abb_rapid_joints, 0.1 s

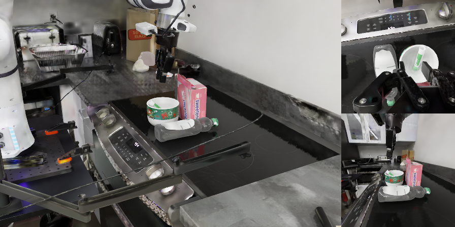R joints -3 9 2 -123 -1 122 8, 507 -17 200, -19 -2 -98, 15 99 -5, 39. Camera -15 -1120 584, 42 82 -39, 89 -45 0
MoveAbsJ [-3.3,9.2,1.9,-123.3,-1.4,122.1,7.6], vmax, fine, tool0;
g_MoveTo 39.1;

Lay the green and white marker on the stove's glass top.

MoveAbsJ [-3.1,12.8,2.4,-121.5,0.6,124.6,8.8], vmax, fine, tool0;
g_MoveTo 39.6;
